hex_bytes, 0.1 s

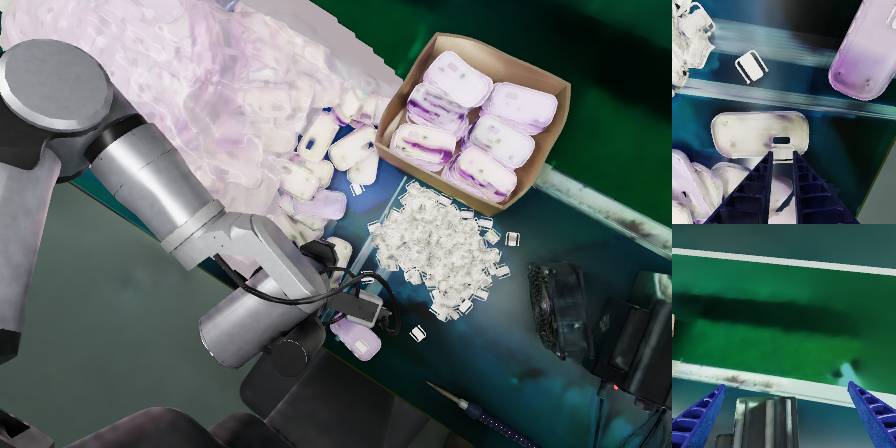R 371 510 -115, 30 57 76, 94 -2 -35, 103. L -169 723 -71, 1 100 0, -38 0 -93, 19. Camera 754, -19 98 1, 98 19 0

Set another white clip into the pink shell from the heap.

8008008008008008000007FD7FC81F800800800E31
